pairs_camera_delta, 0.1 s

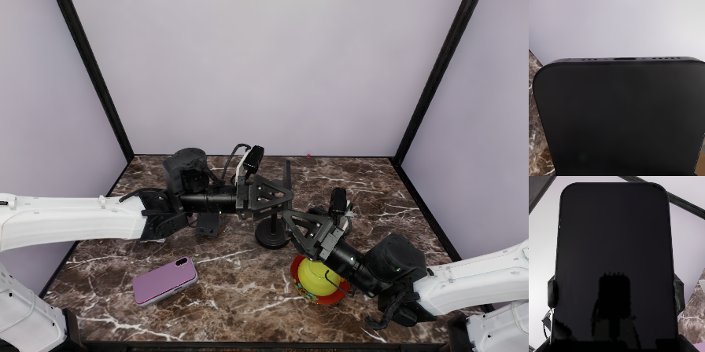R 45 82 483, -81 -56 18, -1 32 95, 72. L 39 48 495, 100 3 1, 2 -33 -94, 71. Camera 660, 1 -76 -65

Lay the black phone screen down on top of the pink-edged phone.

R: position x=+0 y=+0 z=+0 rotation rx=+0.0 ry=+0.0 rz=+0.1 grip=-40 | L: position x=+0 y=+0 z=+0 rotation rx=+0.0 ry=+0.0 rz=+0.1 grip=-41
